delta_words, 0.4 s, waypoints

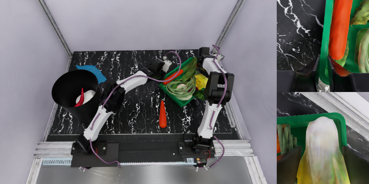R 461 861 647, 65 72 26, 53 -18 -83, 79. L 144 877 632, 53 68 50, 70 -2 -71, 16. Camera 936, -2 86 52, 100 2 0

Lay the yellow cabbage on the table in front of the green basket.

R left 2 down 10 near 1 tipleft 2 close 55 L up 1 close 16
